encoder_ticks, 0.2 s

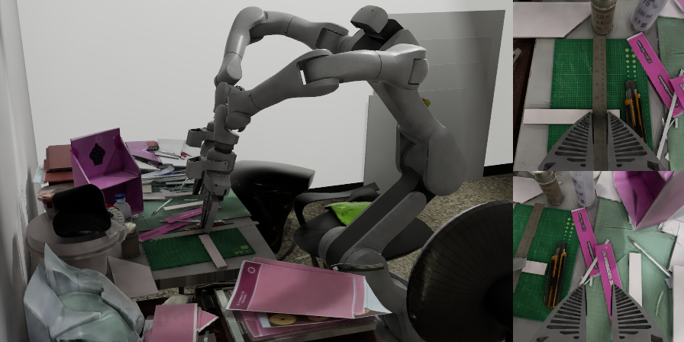R joints 63 -46 -137 -114 145 -17 -44, 527 -160 90, 34 5 -94, 14 -99 0, 44. L joints -49 18 123 -86 -165 16 53, 558 26 60, 24 0 -97, 0 -100 0, 24. Camera 973 1628 836, -32 -88 -34, -94 34 0
2769,1520,488,747,3693,1851,1551,44,1492,2256,3452,1072,169,2235,2651,24

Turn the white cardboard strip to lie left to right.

2770,1520,488,747,3692,1852,1553,44,1491,2255,3455,1072,169,2233,2649,17
